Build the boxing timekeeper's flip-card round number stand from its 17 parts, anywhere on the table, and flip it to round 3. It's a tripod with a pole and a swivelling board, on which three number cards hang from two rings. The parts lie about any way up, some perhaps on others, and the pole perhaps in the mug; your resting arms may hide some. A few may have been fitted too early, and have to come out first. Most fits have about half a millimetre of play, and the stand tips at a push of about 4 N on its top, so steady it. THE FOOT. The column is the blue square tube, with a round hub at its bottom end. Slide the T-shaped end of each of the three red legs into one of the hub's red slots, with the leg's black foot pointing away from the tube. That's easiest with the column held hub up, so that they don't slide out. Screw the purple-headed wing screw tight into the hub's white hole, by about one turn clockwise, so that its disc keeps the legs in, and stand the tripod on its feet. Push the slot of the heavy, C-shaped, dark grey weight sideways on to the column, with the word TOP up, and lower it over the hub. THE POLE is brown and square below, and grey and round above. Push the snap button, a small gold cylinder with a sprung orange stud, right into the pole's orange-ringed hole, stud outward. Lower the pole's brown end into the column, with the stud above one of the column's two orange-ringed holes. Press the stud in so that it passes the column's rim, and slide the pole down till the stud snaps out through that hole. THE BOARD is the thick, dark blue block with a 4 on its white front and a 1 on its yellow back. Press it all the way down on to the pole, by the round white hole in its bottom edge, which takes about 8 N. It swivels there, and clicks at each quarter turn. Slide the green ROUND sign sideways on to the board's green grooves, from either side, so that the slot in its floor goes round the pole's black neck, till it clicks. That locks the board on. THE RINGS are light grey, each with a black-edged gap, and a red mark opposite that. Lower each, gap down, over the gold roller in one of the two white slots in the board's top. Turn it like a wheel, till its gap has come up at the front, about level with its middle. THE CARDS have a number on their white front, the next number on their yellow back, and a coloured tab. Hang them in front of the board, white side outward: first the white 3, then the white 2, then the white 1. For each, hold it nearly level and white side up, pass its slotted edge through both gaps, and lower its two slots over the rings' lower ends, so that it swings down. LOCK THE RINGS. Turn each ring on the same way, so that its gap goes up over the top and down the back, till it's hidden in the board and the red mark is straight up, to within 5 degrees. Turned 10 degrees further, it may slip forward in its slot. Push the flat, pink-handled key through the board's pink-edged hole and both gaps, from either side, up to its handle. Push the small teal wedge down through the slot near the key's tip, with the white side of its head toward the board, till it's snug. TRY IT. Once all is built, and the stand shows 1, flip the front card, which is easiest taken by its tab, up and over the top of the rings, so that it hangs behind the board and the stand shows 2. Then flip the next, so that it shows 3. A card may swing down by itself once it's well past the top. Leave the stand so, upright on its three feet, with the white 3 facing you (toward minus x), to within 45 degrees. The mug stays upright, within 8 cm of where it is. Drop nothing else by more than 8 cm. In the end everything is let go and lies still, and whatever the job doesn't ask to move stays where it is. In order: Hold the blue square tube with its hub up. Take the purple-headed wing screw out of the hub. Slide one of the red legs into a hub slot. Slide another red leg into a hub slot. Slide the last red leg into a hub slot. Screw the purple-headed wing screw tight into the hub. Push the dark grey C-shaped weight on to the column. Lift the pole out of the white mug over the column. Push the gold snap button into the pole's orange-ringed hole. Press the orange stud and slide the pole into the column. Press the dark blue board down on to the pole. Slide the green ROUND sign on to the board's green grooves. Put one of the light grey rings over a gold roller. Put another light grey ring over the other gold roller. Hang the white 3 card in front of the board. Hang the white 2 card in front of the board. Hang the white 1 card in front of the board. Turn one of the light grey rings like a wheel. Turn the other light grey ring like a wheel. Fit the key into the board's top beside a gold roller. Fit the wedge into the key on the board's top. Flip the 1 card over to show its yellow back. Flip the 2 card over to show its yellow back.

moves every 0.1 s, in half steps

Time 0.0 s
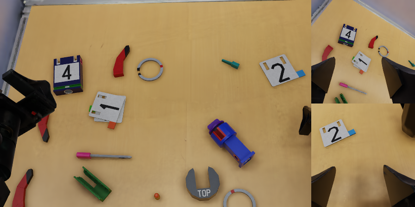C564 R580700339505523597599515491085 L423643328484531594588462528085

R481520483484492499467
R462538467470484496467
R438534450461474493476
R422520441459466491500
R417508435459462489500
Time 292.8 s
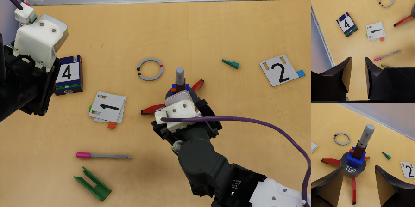C564 R497669330480511597594475522057 L437635328517565575588524459025

R499548518525564574500
R500550534520554565500
R505532546513538545500
R501514550508524528500
R509498538505514520500
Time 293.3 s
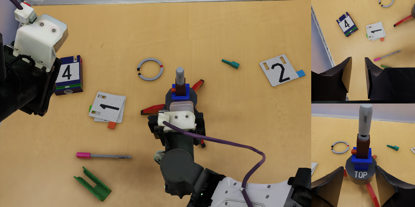C564 R495677336501501600600497499057 L437635328517565575588524459025

R508498524505510514500
R502514506503506508500
R500518500500504504500
R500520500
R500522500
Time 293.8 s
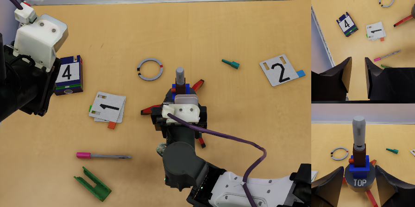C564 R496676338503500600600500497057 L437635328517565575588524459025

R500520500
R502512500
hold
R502496500
R500496500
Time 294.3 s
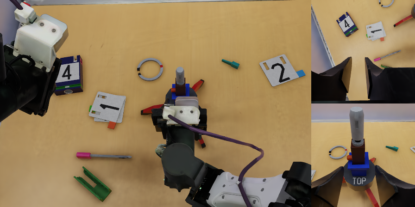C564 R496678338505500600600501495057 L437635328517565575588524459025

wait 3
R497500514500498500500
R494500526498496498500
R492500527498494498500
R496506528496494496500
R496516526496494494500
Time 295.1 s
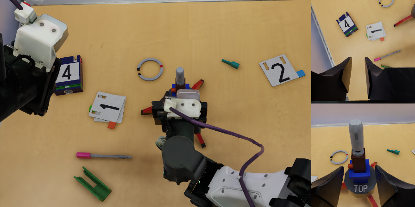C564 R496675342506499600600504494057 L437635328517565575588524459025

R494518526496494494500
R494516524496494494500
R496514522496494494500
R497510520496494494500
R495510520496496494500
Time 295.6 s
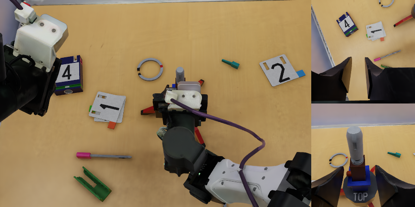C564 R496675346506499600600504494057 L437635328517565575588524459025

R497512518496496494500
R495514512496496494500
R497516508496496494500
R494516504496496494500
R494514504496496494500
R494514504496496494500
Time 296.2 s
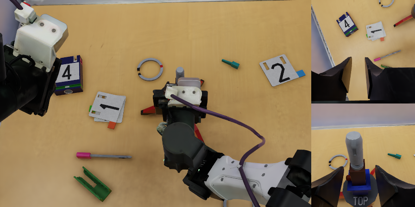C564 R496675347506499600600504494057 L437635328517565575588524459025

R496514504496496494500
R496514502496496494500
R498510502
R498506500
hold
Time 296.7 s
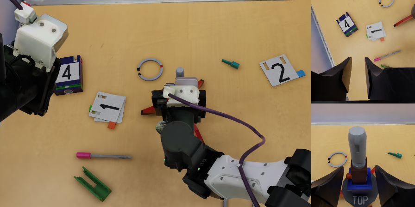C564 R496677348504502600600501496057 L437635328517565575588524459025

hold
hold
hold
R500498500502500502460
R500498500502500502460
R500498500502500502462
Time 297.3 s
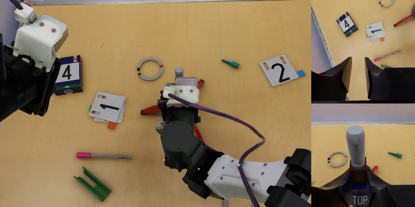C564 R496677348504502600600501496022 L437635328517565575588524459025

R500498500502500502487
R500498500502500502488
R500498500502500502488
hold
hold
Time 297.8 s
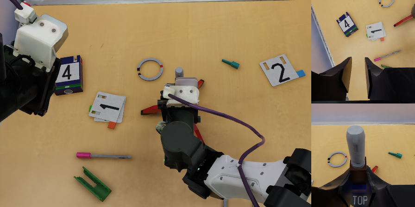C564 R496677348504501600600501496022 L437635328517565575588524459025

hold
hold
R500506500500500500490
R502514498498500498490
R502522498496500496490
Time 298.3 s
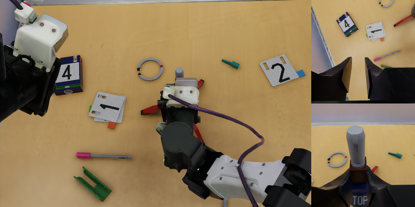C564 R496677348505501600600502495022 L437635328517565575588524459025

R504530498494498494490
R502520498498498496490
R500510500500498500490
R500510500498498500514
R500510500498498498509
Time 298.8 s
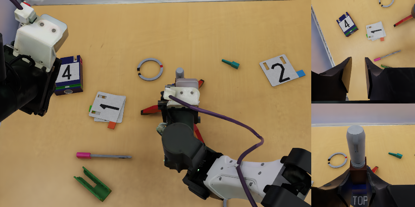C564 R496678348504500600600503496027 L437635328517565575588524459025

R498510500498498498507
R502510500
R504510500
R504510500
R504508500
R506496498496500494500
R506482498493500492500
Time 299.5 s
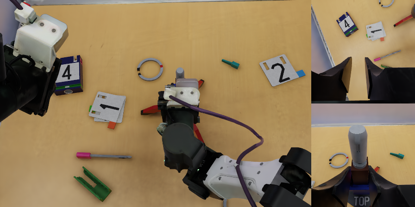C564 R495678348504500600600503496031 L437635328517565575588524459025

R504466498496500494500
R504450498498500498500
R502450498500502502478
R500452500502502504478
R500454500504502506485
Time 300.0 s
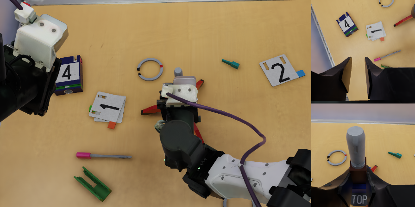C564 R496678348503503600600499497022 L437635328517565575588524459025

R500454500504502506488
R500454500504500506488
R500454500504500506488
R500462500504500506490
R500470500506502506490
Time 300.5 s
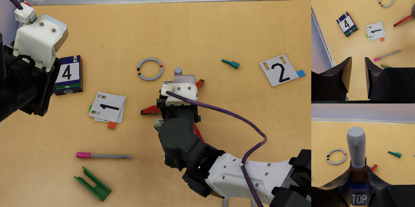C564 R496678348503505600600498497022 L437635328517565575588524459025

R500480500506502506490
R500486500506502506490
R502494500506502504490
R502502498504502504490
R502508498
R502514498
R502516498504502502490
R500508500506502506490
R500498500509502507490
R500500500509502507490
R500500500509502507490
R500502500507500508490
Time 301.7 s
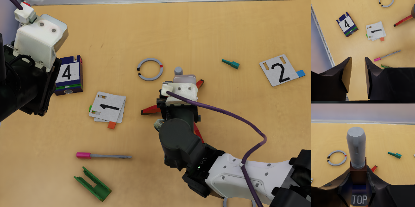C564 R496677348503504600600499497022 L437635328517565575588524459025

R498506500506500506490
R498508500504500506490
R498508500504500506490
R498508500504500506490
R498508500504500504490
